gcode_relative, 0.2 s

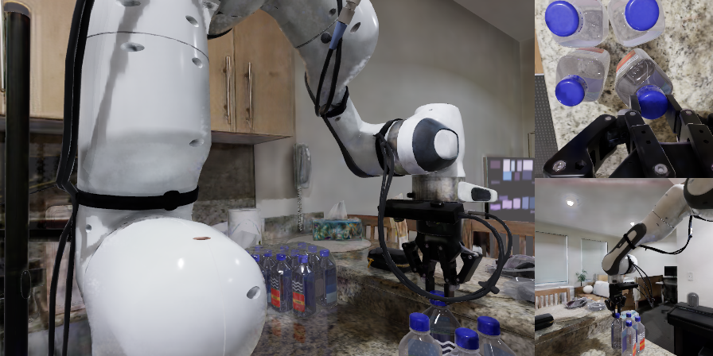R 513 -21 194, -3 0 -100, 7 100 0, 30. Camera -88 -286 415, 61 79 1, 79 -61 -3

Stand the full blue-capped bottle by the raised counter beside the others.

G91 G1 X-1.8 Y-2.3 Z-10.9 A0.0 B0.0 C0.2 S0.0
